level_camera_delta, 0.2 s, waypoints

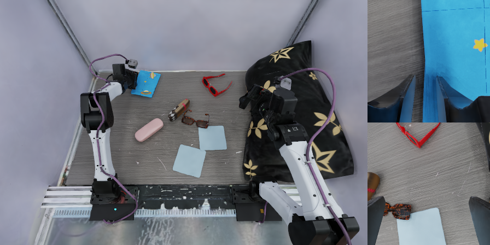R 267 596 432, -2 41 91, 92 35 -14, 89. L -314 822 747, 13 59 80, 96 12 -25, 24. Camera 856, -1 87 50, 100 2 0

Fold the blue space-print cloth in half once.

R500500500 L502479504504500499502
